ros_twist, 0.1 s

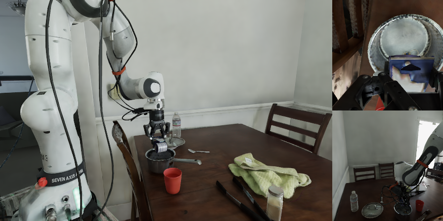R 429 20 145, -9 -11 -99, 96 -29 -6, 55. Camera -137 -623 498, 68 70 -22, 71 -71 -3

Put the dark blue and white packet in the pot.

twist: {linear: {x: 0.011, y: 0.001, z: -0.104}, angular: {x: 0.00, y: 0.00, z: 0.00}}
gripper: {position: 0.016}
